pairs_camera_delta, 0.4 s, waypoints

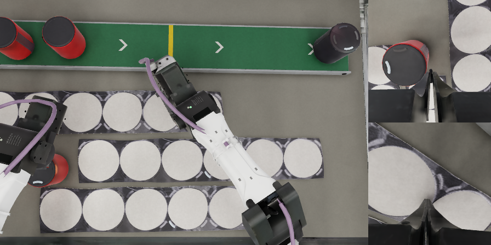R -13 -41 868, -21 -20 96, 86 -50 9, 0. L -339 64 726, -59 5 81, 8 -99 11, 5. Camera 878, 3 -10 -99

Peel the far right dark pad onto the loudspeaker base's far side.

R: position x=+3 y=+4 z=+14 rotation rx=-1.1 ry=+0.5 rz=-0.7 | L: position x=-13 y=+17 z=+2 rotation rx=+0.2 ry=-1.2 rz=-4.8 grip=-5
